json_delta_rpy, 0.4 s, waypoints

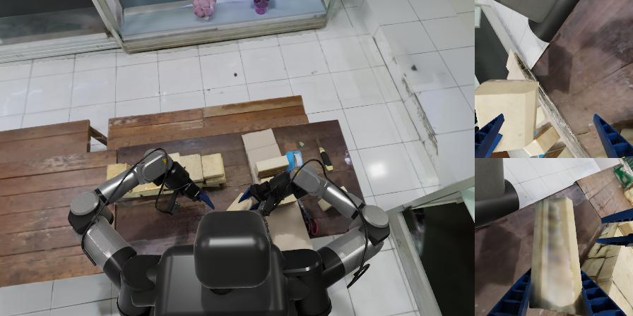R 269 -75 216, -25 74 -62, 51 65 57, 47. L 282 86 209, -42 -51 -75, 46 59 -66, 100. Camera 26 -42 1296, 38 -1 -92, -3 -100 0

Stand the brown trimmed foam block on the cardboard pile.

{"right": {"position": {"x": -15.2, "y": -116.9, "z": 3.6}, "rotation": {"roll": -12.1, "pitch": 15.8, "yaw": -21.8}, "grip": 0.03}, "left": {"position": {"x": 2.8, "y": 3.4, "z": 4.8}, "rotation": {"roll": 0.1, "pitch": -0.1, "yaw": 0.1}, "grip": 1.00}}
